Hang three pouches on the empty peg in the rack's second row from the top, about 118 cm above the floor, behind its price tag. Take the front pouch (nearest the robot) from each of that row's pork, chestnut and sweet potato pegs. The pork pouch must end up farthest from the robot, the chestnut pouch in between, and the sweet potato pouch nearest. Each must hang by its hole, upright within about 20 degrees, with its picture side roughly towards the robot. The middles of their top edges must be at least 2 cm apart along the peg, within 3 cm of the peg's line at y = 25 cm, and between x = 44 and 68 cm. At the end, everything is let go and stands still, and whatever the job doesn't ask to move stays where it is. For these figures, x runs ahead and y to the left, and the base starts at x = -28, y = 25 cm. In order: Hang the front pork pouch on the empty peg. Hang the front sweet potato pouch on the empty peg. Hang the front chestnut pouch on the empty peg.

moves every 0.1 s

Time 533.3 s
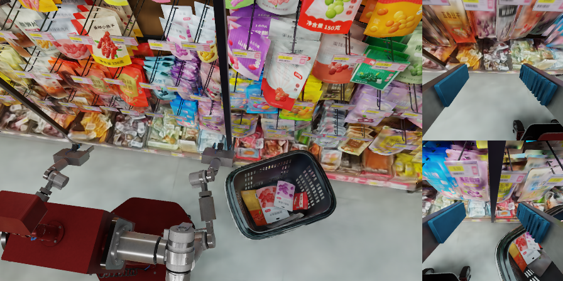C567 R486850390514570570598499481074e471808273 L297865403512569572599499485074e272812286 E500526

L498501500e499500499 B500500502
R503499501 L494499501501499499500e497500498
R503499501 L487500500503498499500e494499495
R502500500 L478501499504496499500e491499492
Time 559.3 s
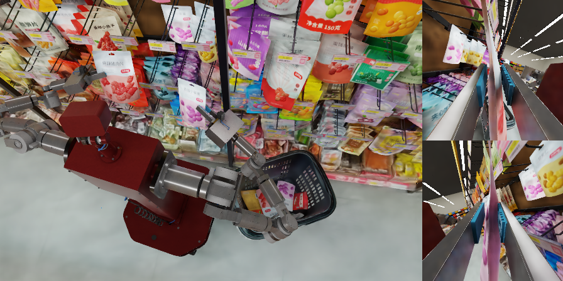C567 R469750392429471564552539576018e545780282 L372746435597475503493465407019e252748393 E519526

R507503489498500500490 L514498500
R508503490 L514498500
R508503490499501500490e497495484 L513498500
R508503489e496496484 L513498500
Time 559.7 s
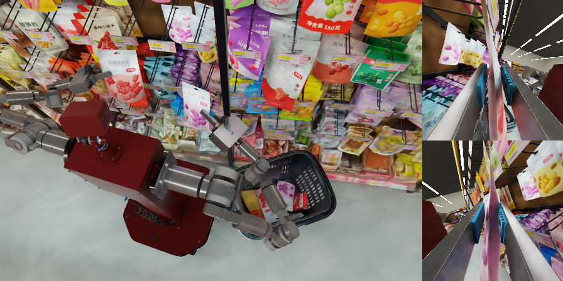C567 R473751388429472565554538575018e544777276 L378745436597475502493465406019e255739401 E519526

R507503489 L513499500
R507503490 L513499500
R504503494 L507500500
R503502495499500500490 L506499501
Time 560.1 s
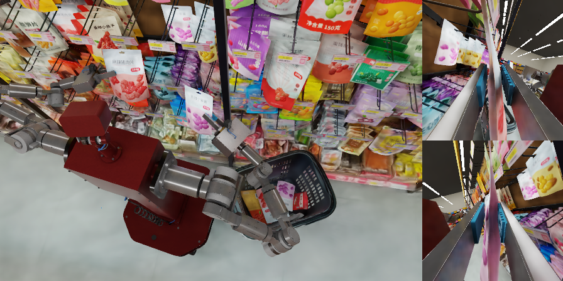C567 R475751384430472565554539575018e544775271 L383745436597475502493465407019e261730408 E519526

R505502493 L508497502
R505502493498500500490 L508497502e507497507
R504502493 L508497502e506499505
R503502494e496498492 L507497502
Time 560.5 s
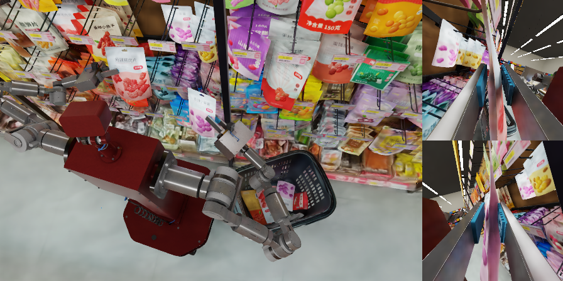C567 R478752381430473566555539574018e544772267 L386743436597475502493465407019e264728411 E519526

R503502495499500500490e495500493 L506498502
R503502495 L506498501
R503502495 L505498501
R502501495 L504498502
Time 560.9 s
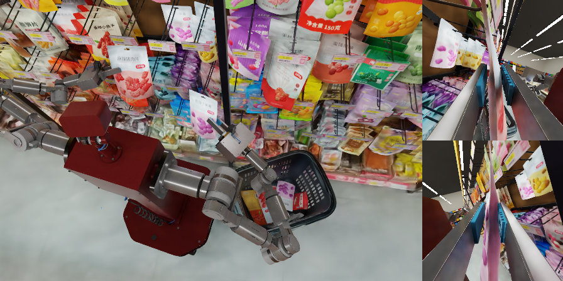C567 R479752379430473566555539574018e542771265 L389742437597475502493465407019e266726413 E519526

R502501496 L504498502
R501501497 L504499501e501505501
R501501497 L503499501e500507500
R502501497499500500490 L503499501
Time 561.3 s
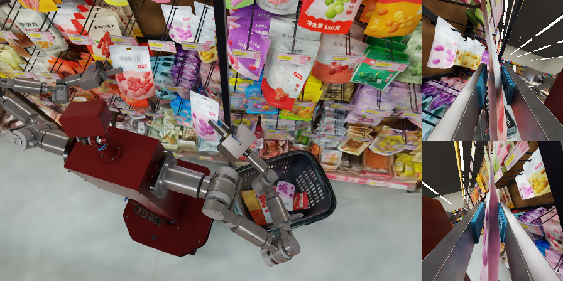C567 R481752378431473567556538574018e542770263 L390742437597475502493465407019e267727414 E519526

R501501497 L503499501
R501501496 L503498501
R501501496 L503498502
R501502497e496501496 L503499501
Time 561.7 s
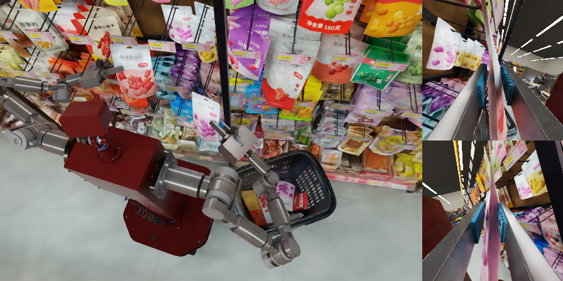C567 R482752377431473567556538573018e542768261 L392741437597475502493465407019e268726415 E519526

R502502497e496502496 L504499501e501505501
R502501497 L504499502e500506501
R501500497 L503499501
R500501498
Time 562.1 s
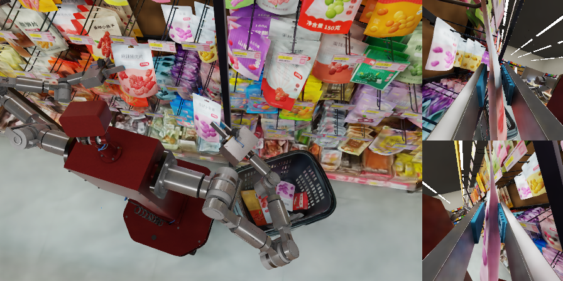C567 R482752376431473567556538574018e541768260 L393740438597475502493465407019e268727415 E519526

hold
hold
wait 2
L497496502
L494492504
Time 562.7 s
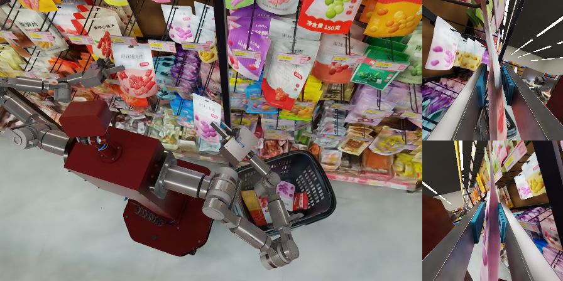C567 R483752376431473567556538573018e541768260 L393740438597475502492464407019e268727415 E519526

L496491503
L498490501
L499489498
L499488495
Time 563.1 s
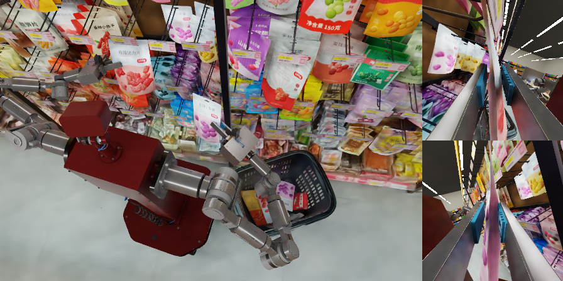C567 R483752376431473567556538573018e541768260 L391735438597475502493464407019e265727412 E519526

L499492497e493509494
L500493501
L501491502
L501490503
